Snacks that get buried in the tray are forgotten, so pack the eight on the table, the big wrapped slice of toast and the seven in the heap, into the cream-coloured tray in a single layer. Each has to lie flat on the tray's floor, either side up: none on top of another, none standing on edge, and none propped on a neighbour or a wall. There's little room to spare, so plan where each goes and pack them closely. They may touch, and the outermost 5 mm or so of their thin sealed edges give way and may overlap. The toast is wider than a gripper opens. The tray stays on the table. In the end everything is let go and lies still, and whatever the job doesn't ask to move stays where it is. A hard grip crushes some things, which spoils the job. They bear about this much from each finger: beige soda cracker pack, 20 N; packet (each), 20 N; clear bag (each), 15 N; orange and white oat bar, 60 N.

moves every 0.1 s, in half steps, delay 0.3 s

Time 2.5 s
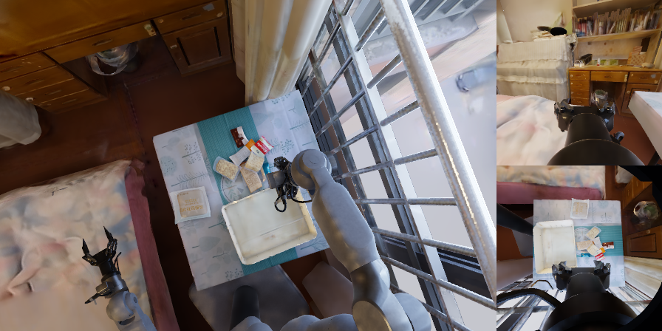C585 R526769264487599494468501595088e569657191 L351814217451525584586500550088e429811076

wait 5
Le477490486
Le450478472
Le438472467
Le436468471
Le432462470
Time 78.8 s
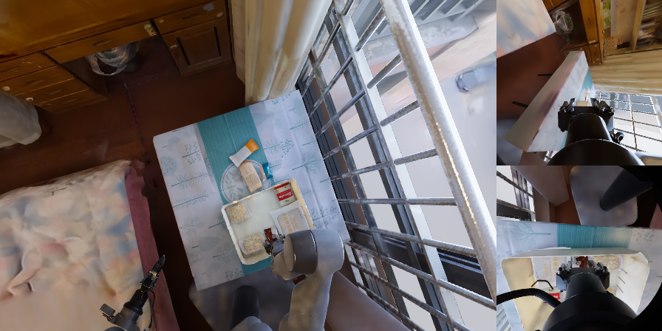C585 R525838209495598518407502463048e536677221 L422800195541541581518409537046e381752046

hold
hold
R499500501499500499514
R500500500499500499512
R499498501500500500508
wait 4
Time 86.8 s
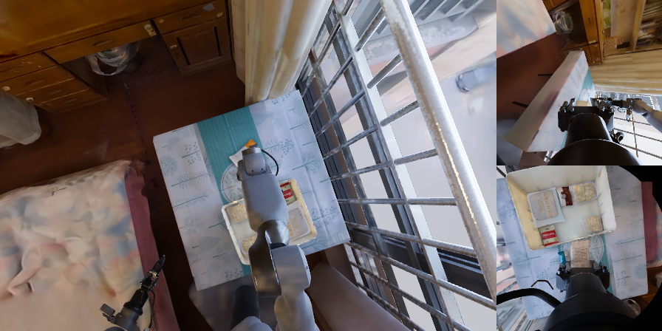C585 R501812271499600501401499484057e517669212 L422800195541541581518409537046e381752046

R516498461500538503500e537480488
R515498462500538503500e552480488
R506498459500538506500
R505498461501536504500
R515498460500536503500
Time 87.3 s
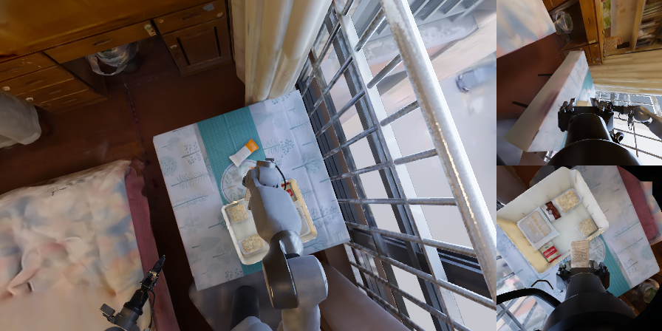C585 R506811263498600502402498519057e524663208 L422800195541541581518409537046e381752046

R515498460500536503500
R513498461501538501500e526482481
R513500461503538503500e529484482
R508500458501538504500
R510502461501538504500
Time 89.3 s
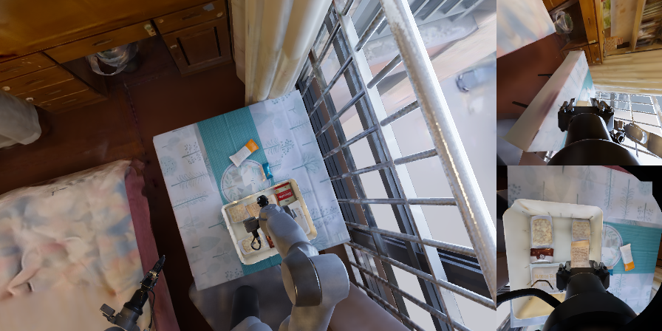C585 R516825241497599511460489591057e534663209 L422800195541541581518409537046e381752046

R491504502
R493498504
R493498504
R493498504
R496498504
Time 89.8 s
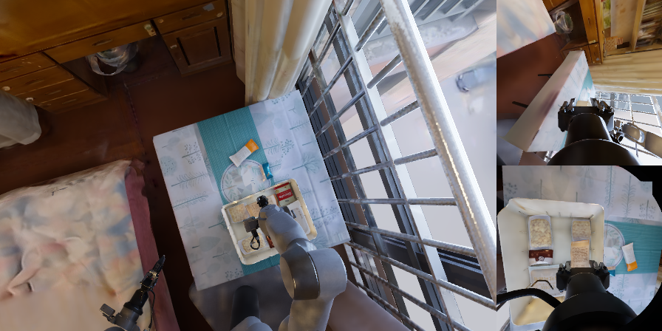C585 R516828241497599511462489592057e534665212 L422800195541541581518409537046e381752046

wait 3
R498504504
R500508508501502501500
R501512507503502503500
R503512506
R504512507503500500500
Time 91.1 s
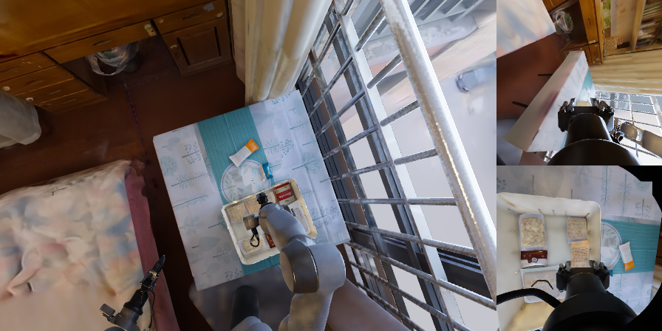C585 R515830244495599515463485592057e534668214 L422800195541541581518409537046e381752046

R501512499
R501512499
R501516499
R503518497
R503518497
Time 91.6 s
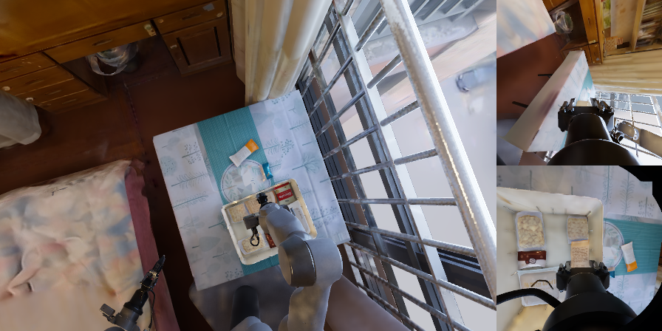C585 R515833244495599515463485592057e533671217 L422800195541541581518409537046e381752046

R501512499
R501506499
hold
hold
hold
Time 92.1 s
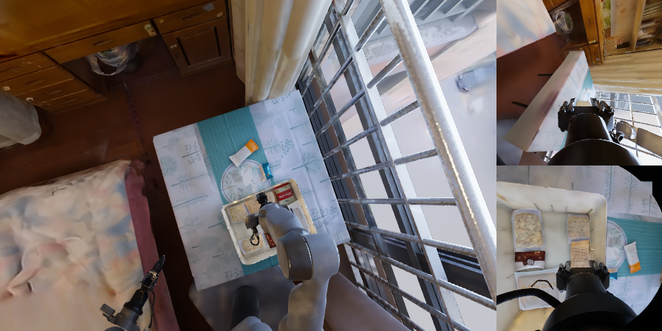C585 R515836244495599515463485592057e533673219 L422800195541541581518409537046e381752046

hold
hold
R500500500500498500514
R500500500500498500510
R499500499500500500506
R500500500
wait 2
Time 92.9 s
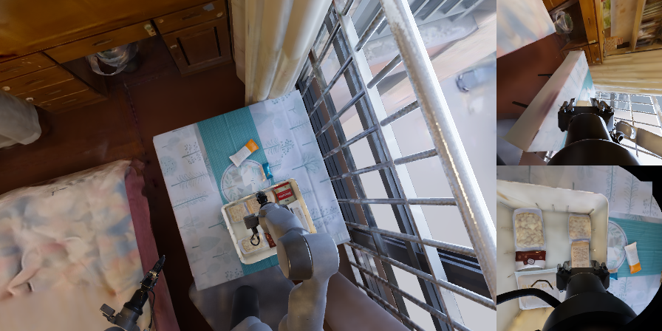C585 R515837244495599514462485591067e533674219 L422800195541541581518409537046e381752046

R500492500
R500484500
R501460499500496500500
R503442497499492499500
R501422501499486499500
R501412504497480500500
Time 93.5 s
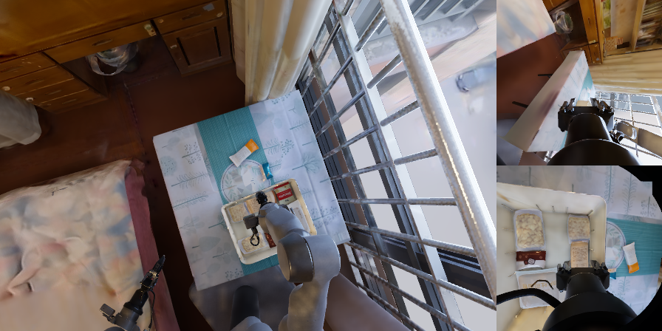C585 R515834244495599515462485591067e533671217 L422800195541541581518409537046e381752046

R504420513499472499495
R505436520499468499495
R504460531497466497492
R506478543499464496492
R508492547499462496492
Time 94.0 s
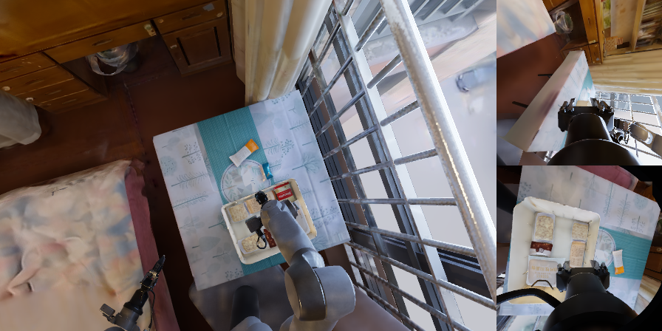C585 R515816245494599511445487583064e535659204 L422800195541541581518409537046e381752046

R509498546497464497495
R509500546497464497500
R509500546499464496500
R506500546499464496500
R502500547499462496500
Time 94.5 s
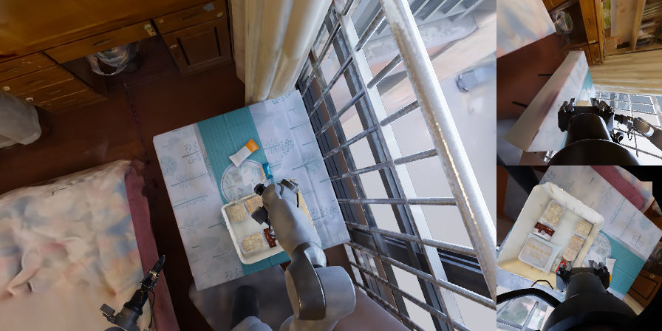C585 R515812254493600506420491559053e536659205 L422800195541541581518409537046e381752046

R502502547500462497500
R502504544500462497500e527528527
R502514538499462496500e531532531
R498522537500464497500
R498534531500464497500
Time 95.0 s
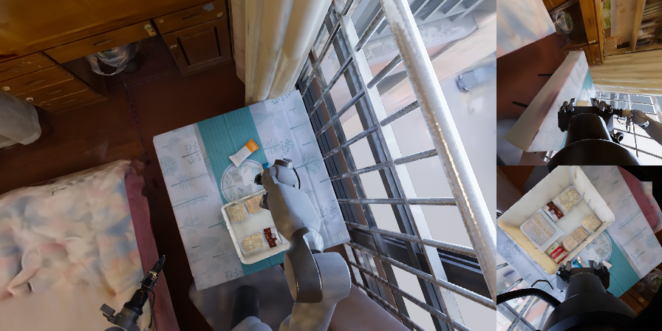C585 R517813265496600502404495528053e536665211 L422800195541541581518409537046e381752046

R500540527502462496500
R500540521500466497500
R499534517500472497500
R501528516500478497500
R497516508499488499500
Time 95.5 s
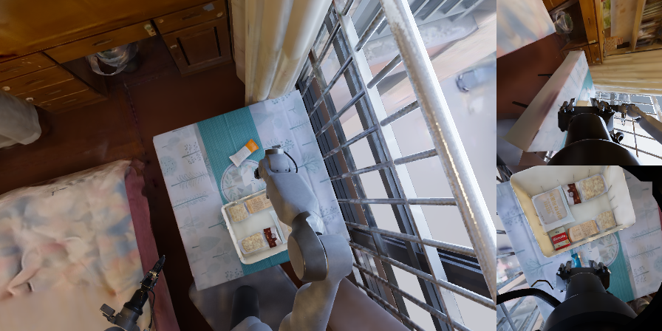C585 R517820272499600501400499493053e539674219 L422800195541541581518409537046e381752046

R500514508500490500500
R500514508501488499500
R501514507501488499500
R498512510501488499500
R500510508500492500500
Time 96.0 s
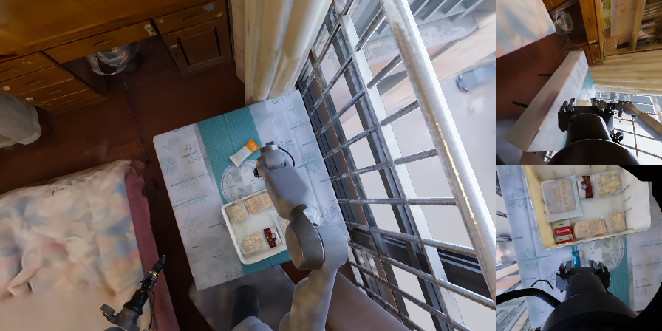C585 R517826275501600501403501477053e539679223 L422800195541541581518409537046e381752046

R500512506500492500500e477506505
R501512507501492499500e471506504
R505508506500494497500
R506502503
R504500502
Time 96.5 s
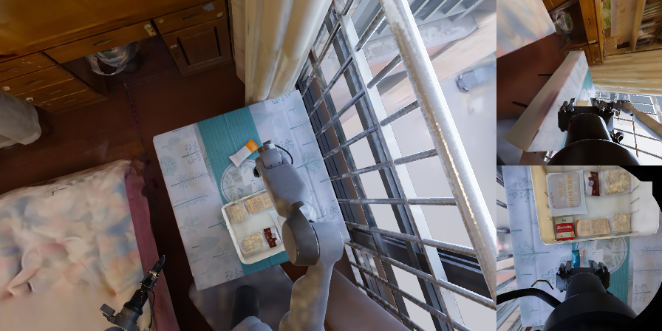C585 R516829276501600501405501469053e537682224 L422800195541541581518409537046e381752046

hold
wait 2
R504506502
R504512502
R503524503
R501530504e477518510
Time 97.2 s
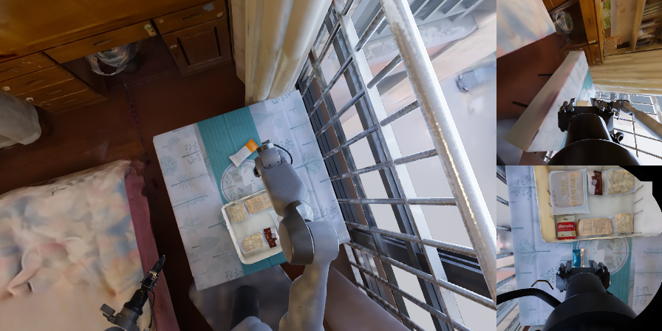C585 R517829277502600501406502467053e535682225 L422800195541541581518409537046e381752046

R499534501e471520510
R503532503
R501524501
R497516503
R494508503501500501495
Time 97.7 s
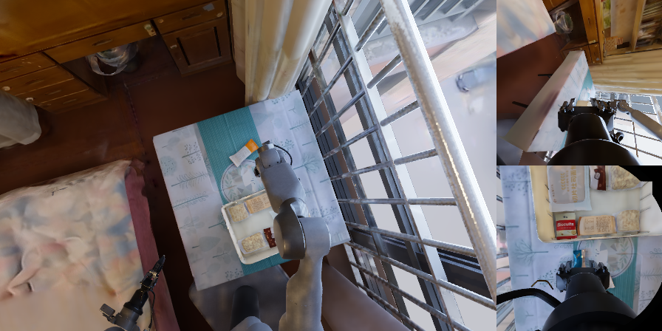C585 R517835277502600501406502467053e532686227 L422800195541541581518409537046e381752046

R496502501501500501495
R494500500501500501492e479498498
R496500498500500500492e476498497
R501502499500500497492
R503502500500500500492
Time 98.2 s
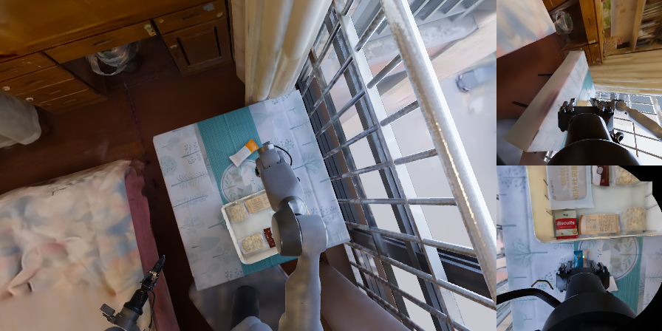C585 R518839277502600501406502467049e531689228 L422800195541541581518409537046e381752046

R500500500500500500492
R500500500500500500492
R500500500500500500492
R500500500500500500492
R500492500500500500492
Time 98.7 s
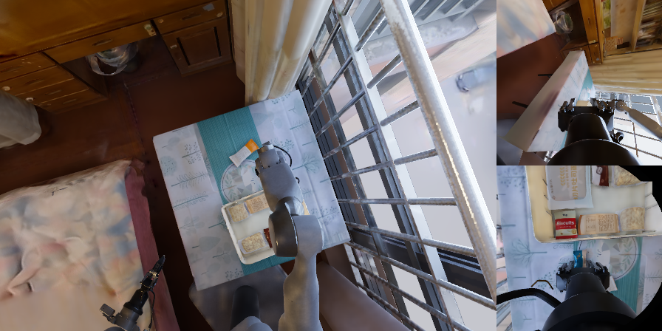C585 R518839277502600501406502467037e529688228 L422800195541541581518409537046e381752046

R500484500500500500495
R497458497500500500506
R498438491
R498414486
R501402477e495422447
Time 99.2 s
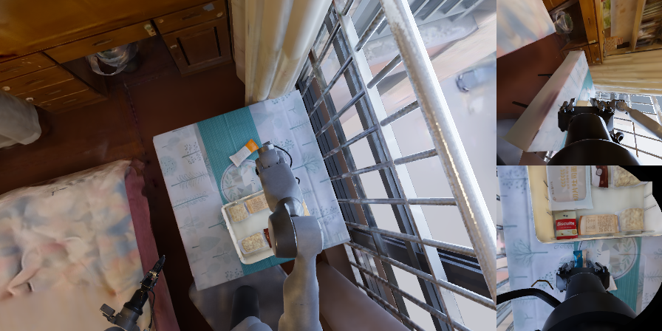C585 R518837277502600501406502467035e528686226 L422800195541541581518409537046e381752046

R501408459500498500500e492420440
R503422441
R505454425499498501500
R504478424
R505490425e491464460
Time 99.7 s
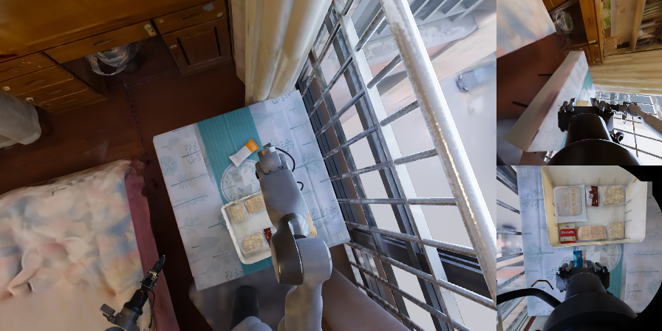C585 R518816271502600502406503466035e528670216 L422800195541541581518409537046e381752046

R504500427499498499500e487472468
R504512427
R505520422500498500500
R504528427
R503536429497498500500
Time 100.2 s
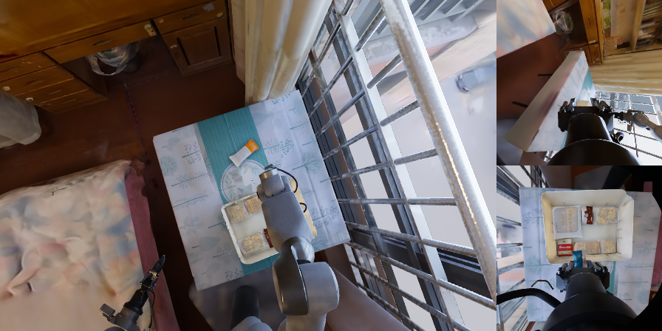C585 R518812254502600502406502465035e529660206 L422800195541541581518409537046e381752046

R503538435
R501526456e512508511
R499524463e514508512
R496524469501498501500
R497524467
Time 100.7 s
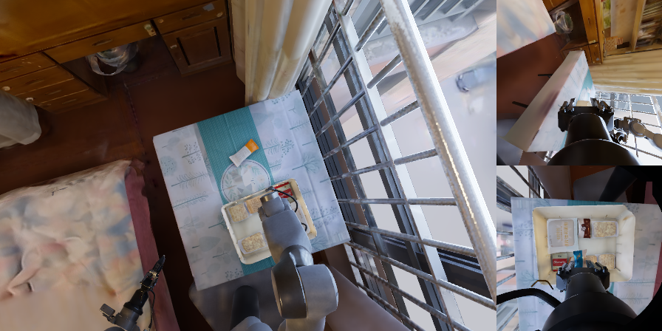C585 R520819238502600502407503464035e528660205 L422800195541541581518409537046e381752046

R500520473
R498516480
R498512483
R498510486
R498508486499498501500
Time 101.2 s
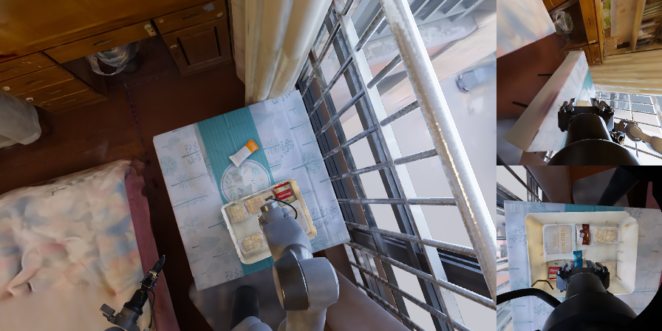C585 R520825231502600502407503463035e529662208 L422800195541541581518409537046e381752046

R498508486
R496510487
R496508490
R497504494
hold
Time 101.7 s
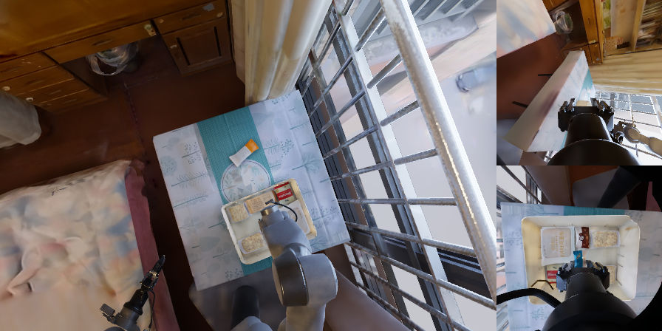C585 R520827228502600502407502463035e529664209 L422800195541541581518409537046e381752046

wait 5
R499506501
R498512504
R497524506
R497530508
R498534504
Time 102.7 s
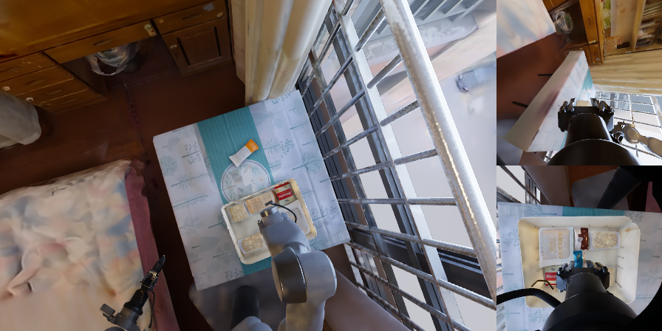C585 R519829227501600502407502462035e528665211 L422800195541541581518409537046e381752046

R500534503
R501526501
R501518501
R500508503501500499514
R499502501501500499514
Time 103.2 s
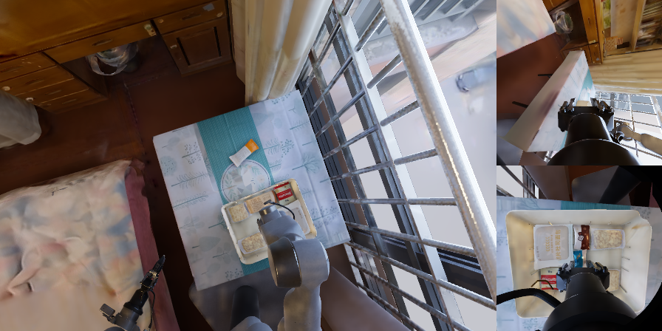C585 R519836228501600502408502462035e527671216 L422800195541541581518409537046e381752046

R499500501500500500510
hold
hold
hold
hold
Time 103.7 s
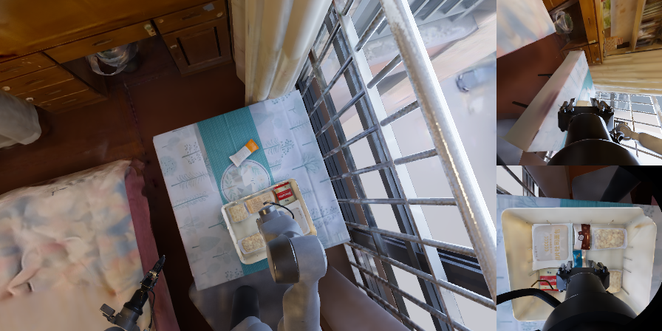C585 R519838228502600502408502462048e526672217 L422800195541541581518409537046e381752046

R503492500
R503484500
R497464508500504500500
R494450517500508500500
R485434538503516500500
R483426553501524499500
R477424572503530500500
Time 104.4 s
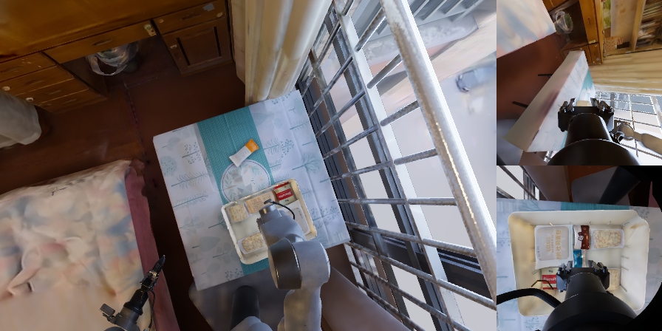C585 R519833229502600501407502464048e527669214 L422800195541541581518409537046e381752046

R475428582503534500500e511474471
R475446582503534500514e506490489
R472464579504530502514
R479478560503522500510
R479488560501522499500
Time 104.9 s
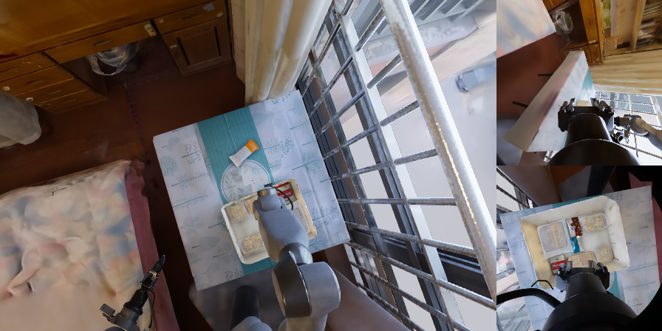C585 R515816242503600500401503489050e529660206 L422800195541541581518409537046e381752046

R477494567500528500500e499524525
R480496561503522500500e510522526
R477502561501524501500
R473508565501530501500
R480506556501522499500
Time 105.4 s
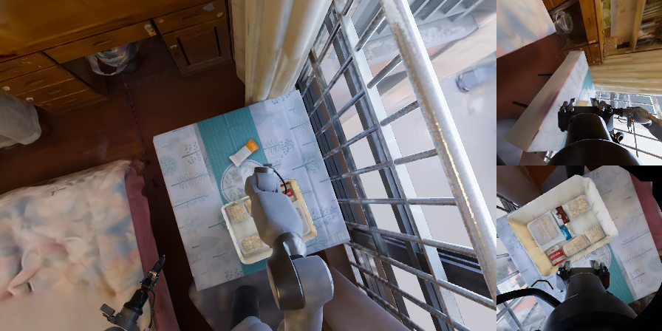C585 R510812258503600500401503513061e526663209 L422800195541541581518409537046e381752046

R480512556501522499500e504534531
R477520561500530500500e507546540
R482518549501524501500
R481522550503522500500
R479530554500530500500
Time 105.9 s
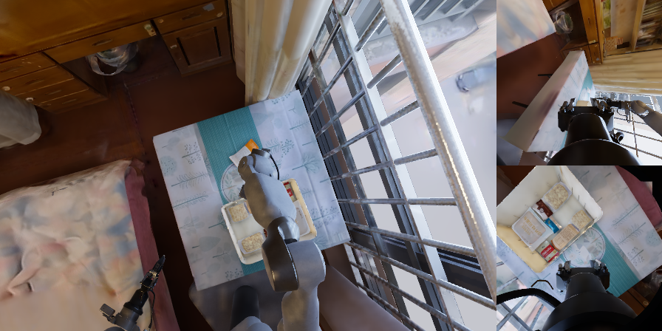C585 R505815272503600499407503536061e524671216 L422800195541541581518409537046e381752046

R484526545500522500500
R485524546503520500500e499542525
R482526546501524501500e499546525
R484526542500522500500
R490512528500514500500
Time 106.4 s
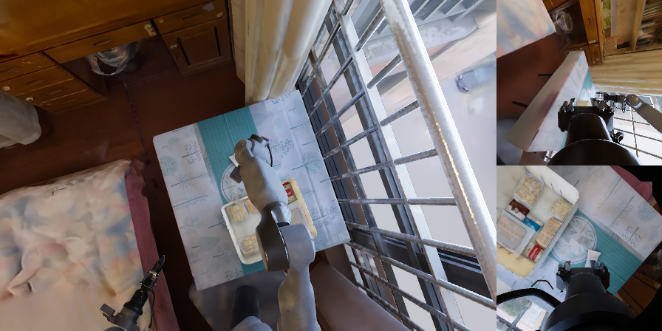C585 R501821283503600499417503555061e522682223 L422800195541541581518409537046e381752046

R489510524501510501500
R490512522501512501500
R492514521500512500500
R492508518500510500500
R492506515500508500500
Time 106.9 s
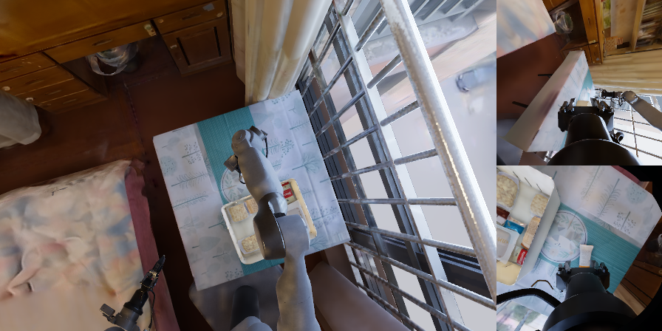C585 R498826291502600499426502567061e521690227 L422800195541541581518409537046e381752046

R495504510
R495506510500506500500
R494506511500508500500
R494508511500508500500
R495504507
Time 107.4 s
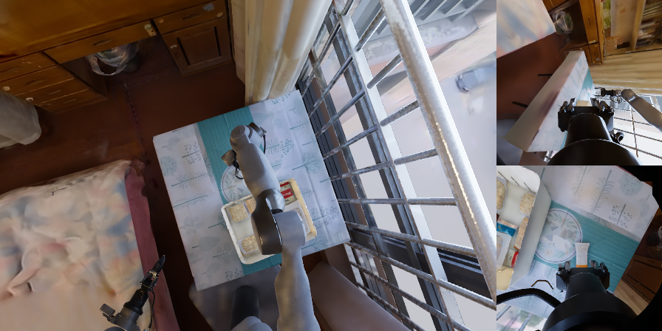C585 R497828295502600499431502572062e519694229 L422800195541541581518409537046e381752046

R497500503
hold
hold
hold
hold
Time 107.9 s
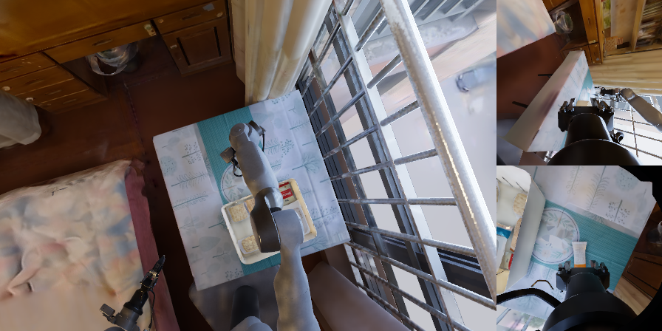C585 R497829297503600499434502575062e519697230 L422800195541541581518409537046e381752046

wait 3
R500508500
R500514500
R500524503
R498530504
R500532503
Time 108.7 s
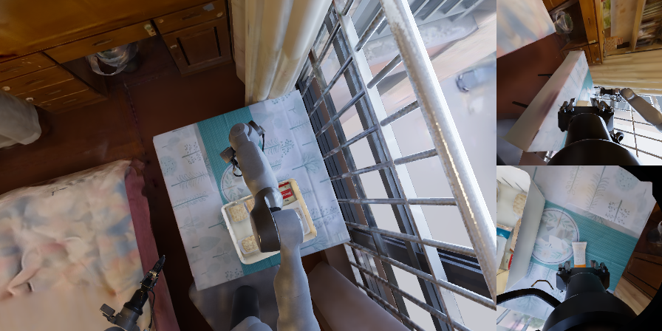C585 R496830296503600499434503575062e519698230 L422800195541541581518409537046e381752046

R499532501
R497524503
R497518500
R497506503501498501495
R497500500501498501495
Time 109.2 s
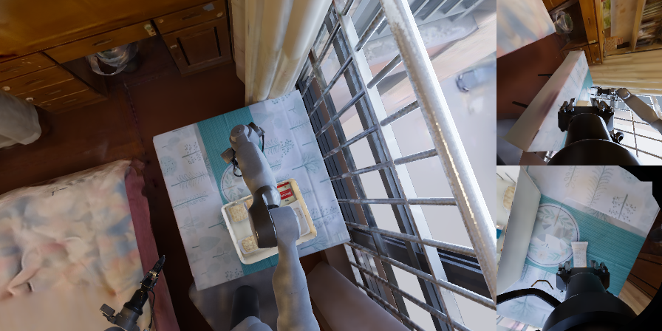C585 R497837297503600499434503575062e518702232 L422800195541541581518409537046e381752046

R500500500500500500492
R500500500500500500492
R501502501500500500492
R500502500500500500492
R500502500500500500492
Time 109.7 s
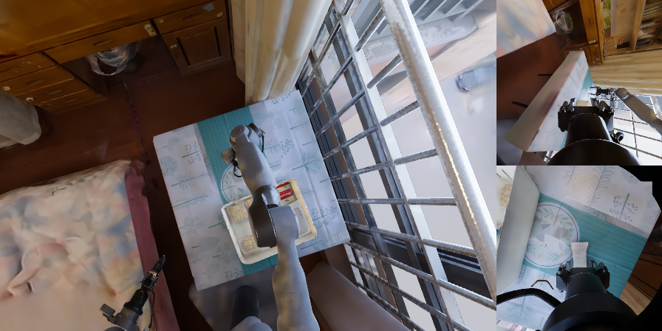C585 R496839297502600499434502575054e517704232 L422800195541541581518409537046e381752046

R500502500500500500492
R500502500500500500492
R500502500500500500495
R500494500500500500495
R499486499500500500506
